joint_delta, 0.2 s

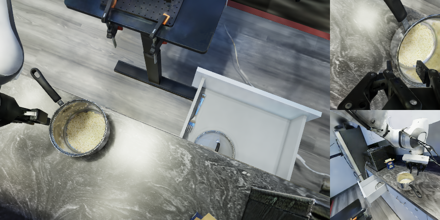R joints -47 40 44 -96 -20 120 -16, 645 -83 153, -7 19 -98, -27 94 20, 46. Camera 653 296 823, -23 -8 -97, -34 94 0

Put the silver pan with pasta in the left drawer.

R518526475479475561513498
